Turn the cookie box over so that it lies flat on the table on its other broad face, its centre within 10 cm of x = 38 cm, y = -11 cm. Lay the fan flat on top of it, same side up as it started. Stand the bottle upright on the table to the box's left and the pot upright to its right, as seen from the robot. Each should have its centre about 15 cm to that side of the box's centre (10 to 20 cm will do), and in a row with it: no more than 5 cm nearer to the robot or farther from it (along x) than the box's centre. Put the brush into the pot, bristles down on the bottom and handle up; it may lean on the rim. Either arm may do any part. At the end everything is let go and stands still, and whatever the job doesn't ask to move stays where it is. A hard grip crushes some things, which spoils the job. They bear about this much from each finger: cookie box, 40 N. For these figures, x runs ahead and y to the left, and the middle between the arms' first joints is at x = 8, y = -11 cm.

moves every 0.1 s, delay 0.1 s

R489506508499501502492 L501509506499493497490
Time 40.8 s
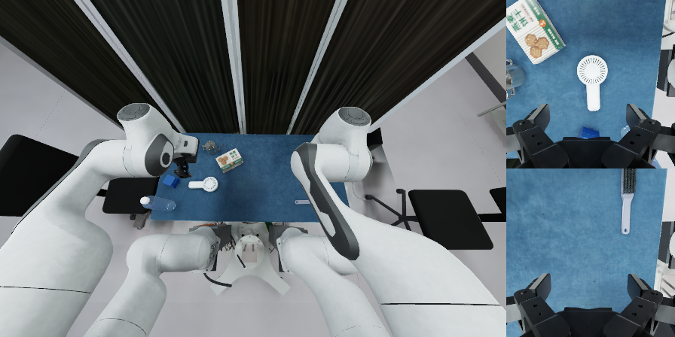C569 R561649306501600499498499400085e557562191 L434650309500600498498498400085e434561194

R478512516497502504492 L502517512498487493490
R471517523496502505487 L502525518497483490482
R473516523496502504493 L502524520496481490488
R468517525496503506483 L503524520493477488478
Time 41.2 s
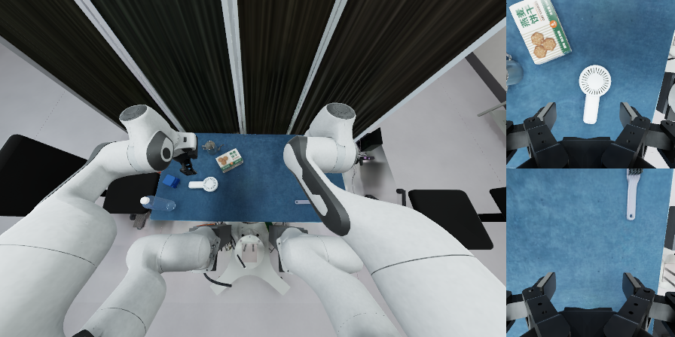C569 R552655313495600495496495400072e558558201 L435658313511599496519494402067e433558202

R460521528494504508488 L503527522491474487486
R454526535492505509477 L502529523490474487474
R454527537492505509486 L504529523489475487483
R452525537492505510474 L505527521487475487472
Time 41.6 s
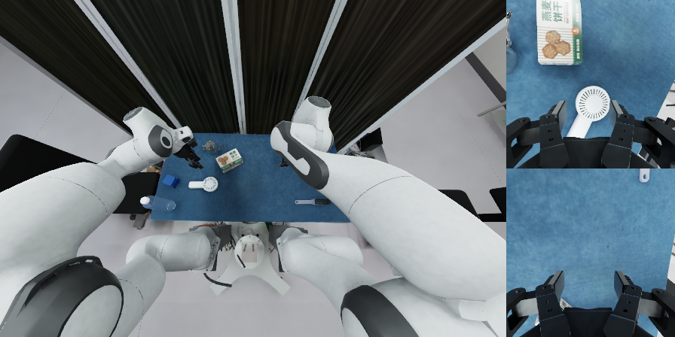C569 R536664325484598487491485402052e557555223 L436669321532594491551474418045e432555222

R452525536492505510483 L502528522486475488480
R453527537491505509473 L503528521484477488475
R453528537491505509479 L504528521484477488485
R453528535491504509475 L503529521482478488479
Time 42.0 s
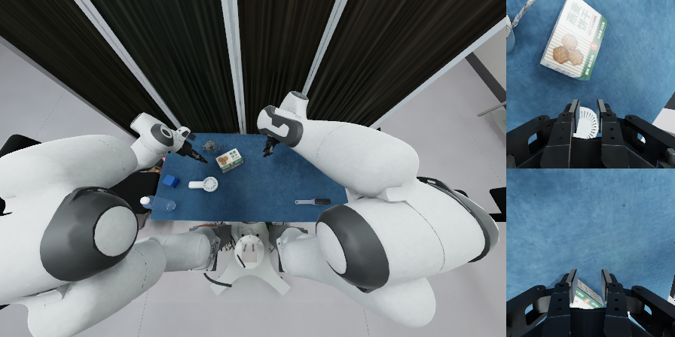C569 R514677341467591476486470406019e553561253 L438683330555583486570445455012e429558248

R454527535491504509484 L502529520481479489488
R454528535490504509484 L502527518480482489500
R454529535490504509491 L502526517481483490500
R458531533491504508500 L501522512488490494500
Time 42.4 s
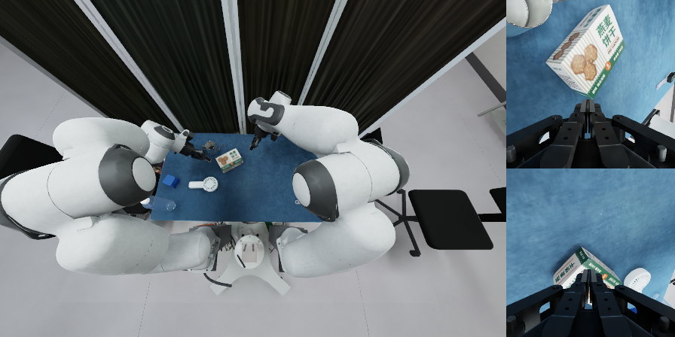C569 R495690355454582467485456412002e549575276 L439695337571568482568427494001e426566267

R461530531491504507500 L500520508494495497500
R473525521495502504500 L502508504
R483520513 L501502502
R494507504
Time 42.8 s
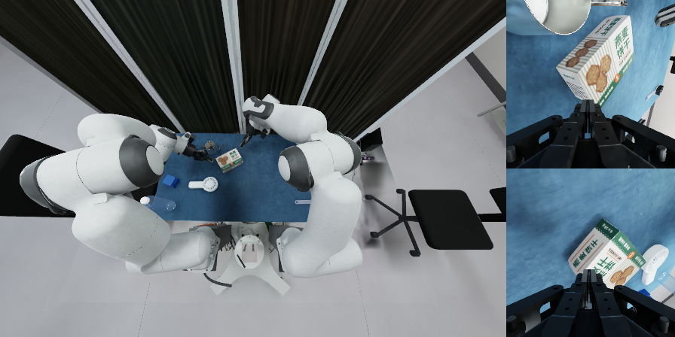C569 R484701364447576463485448416002e546589289 L439700339573565482567426501001e424571275

R498501501
hold
hold
hold
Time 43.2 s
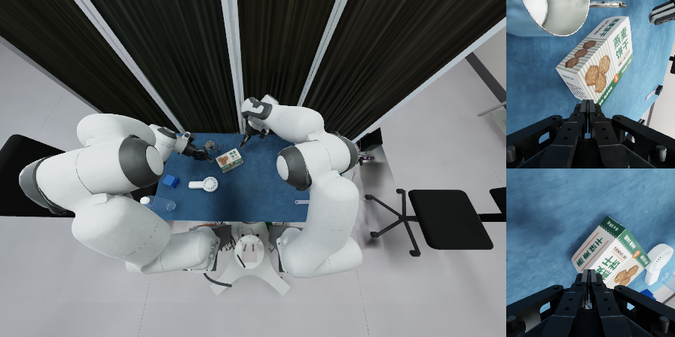C569 R483702365448577463485449415002e546590290 L439700339573565482567425501001e424571275

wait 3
R499508500 L501508500
R498516499 L501516500
R496527499 L503528502
R494532499 L504532503
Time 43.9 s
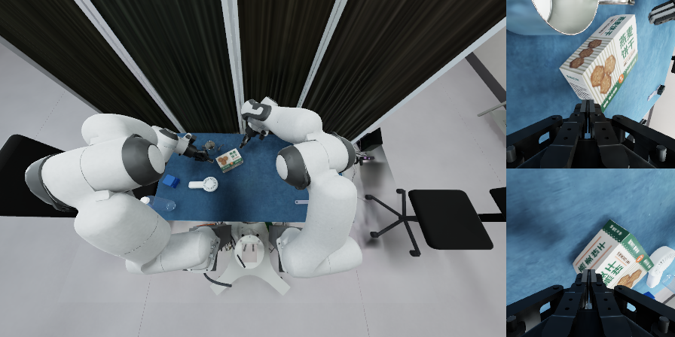C569 R483708364448577462485448416002e545593292 L439706339573565481567425501001e424574278

R491528497 L508529506
R488522495 L511523508
R492509497 L507511507
R497502500 L502503503
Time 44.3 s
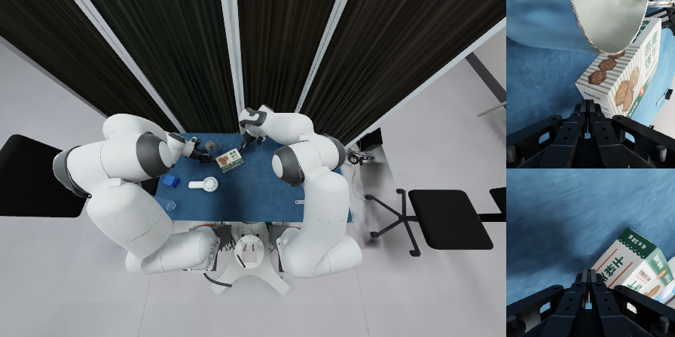C569 R480717362448577462485449416002e544597294 L442715340574565481567425501001e424579284

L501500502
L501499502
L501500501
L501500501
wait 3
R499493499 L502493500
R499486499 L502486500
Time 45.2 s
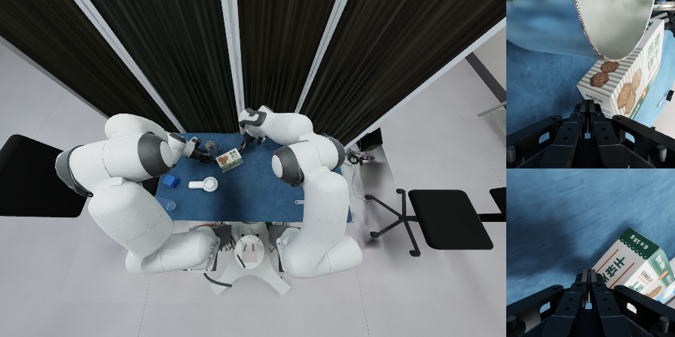C569 R479717363448577463485449415002e544596294 L442715341573565482567426501001e424578283

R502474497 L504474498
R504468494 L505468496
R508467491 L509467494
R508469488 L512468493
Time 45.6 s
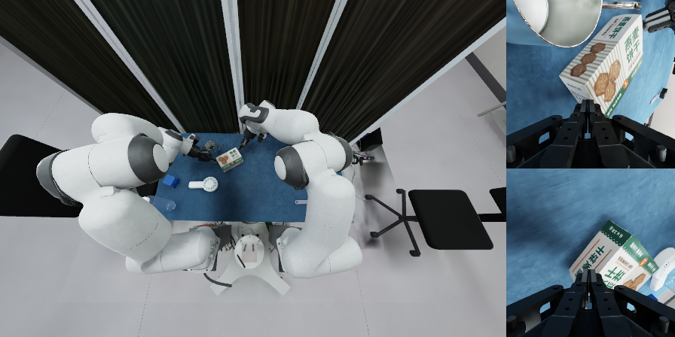C569 R480706362448577463485449415002e545591291 L444705340574565482566425501001e425573278

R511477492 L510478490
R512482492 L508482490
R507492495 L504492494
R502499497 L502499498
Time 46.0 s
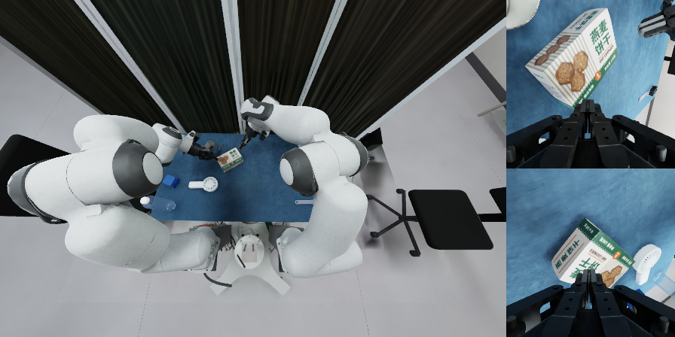C569 R483697358448577463485449416002e547584286 L449695338574565482566425501001e427567270

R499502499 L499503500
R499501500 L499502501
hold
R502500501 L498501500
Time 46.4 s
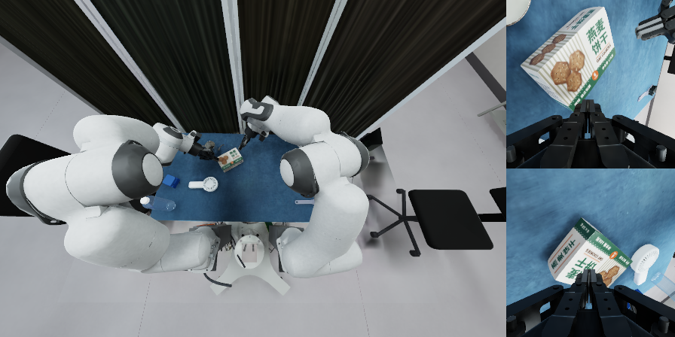C569 R482697357448576462485448416002e546583285 L449695338574565482566425501001e427567269

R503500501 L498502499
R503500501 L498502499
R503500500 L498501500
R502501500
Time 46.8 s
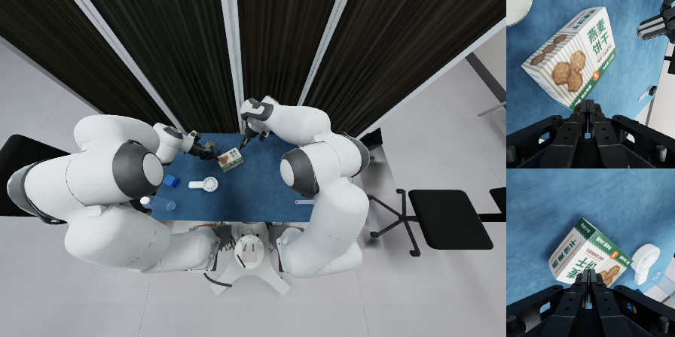C569 R483697357447576463485449416002e547583285 L449695338574565482567425501001e427567270

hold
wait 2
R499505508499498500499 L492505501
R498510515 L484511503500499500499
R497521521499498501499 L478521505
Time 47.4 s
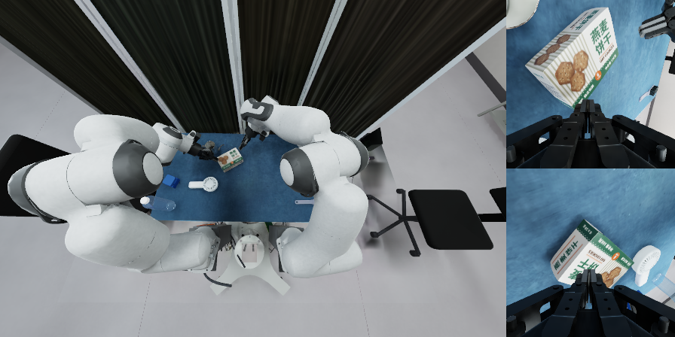C569 R483698360448577462486448416002e546586287 L446697338573566482567426502001e426569272

R498528521 L479527506501499499499
R498532513 L488532505
R498533506 L495534503
R493528497 L507528505
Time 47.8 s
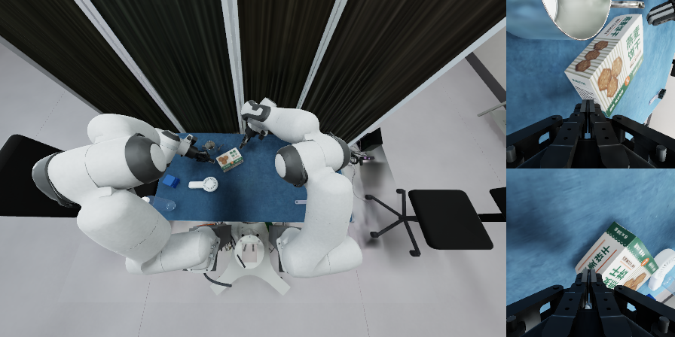C569 R482710365448576461487448416002e545596294 L440708339574565483566425502001e423574279

R487523494 L513522510
R489510496 L509510509
R496502499 L502504503
R498499499
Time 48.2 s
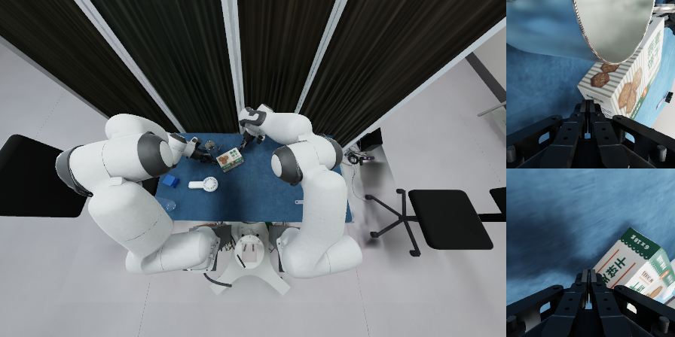C569 R480717364449577461487448415002e543600296 L443716341574565483566425502001e424579284

R498499499
R498499499
R498499499
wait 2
R499496499 L501496501
R498493499 L502493501
R498489498 L503488501
R498487497 L504486500
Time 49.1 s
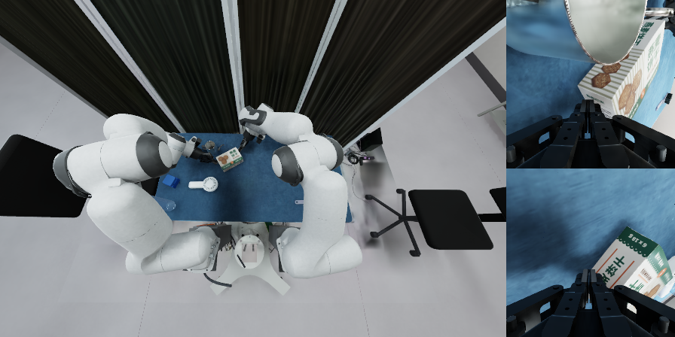C569 R479715364448576461487448415002e544599295 L443714342574565484566425502001e424578283

R498484495 L505483500
R499482495 L506481499
R500481494 L507480498
R500482494 L508480498
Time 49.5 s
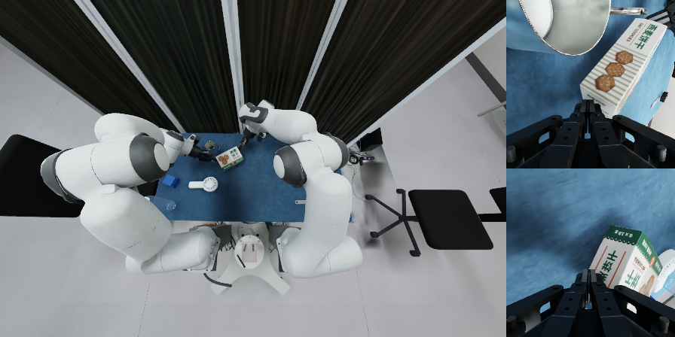C569 R480708364448576461487448415002e545594292 L444707341574565484567425502001e425574279

R501483493 L508482497
R502483492 L508482496
R503484491 L509483495
R503485491 L509483495
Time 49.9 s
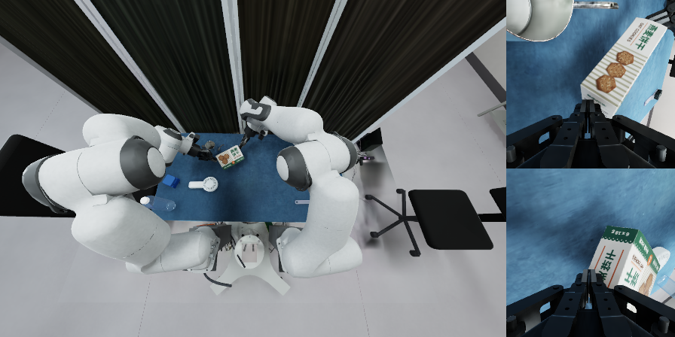C569 R482701362448576461487448415002e546589289 L446700339574565484566425502001e426570273

R503488492 L509486495
R502490493 L508489496
R499495495 L506494498
R497498497 L504498500
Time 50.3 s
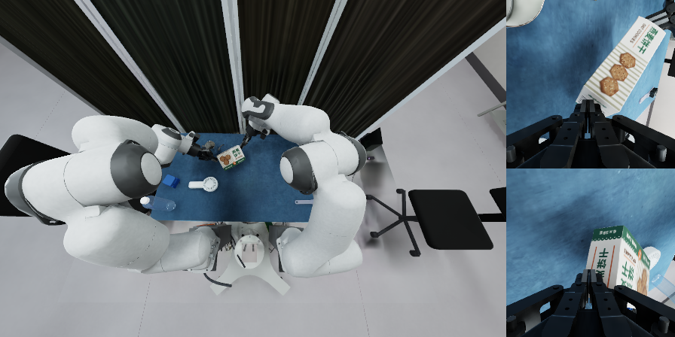C569 R484697360449576461487448415002e547585287 L448696337574565484566425502001e427567269

R495500498 L503499502
R495500498 L503499502
R495500498 L503499502
R496500498 L503499502
R496500498 L503499502
R496500498 L503499502
R496500498 L503499502
R496500498 L503499502
R496500498 L503499502
R496500498 L503499502
R502498496502502502499 L508497503502502501499
R507496493504504503499 L513495504504504503499
R518495487508508505499 L523493504508508505499
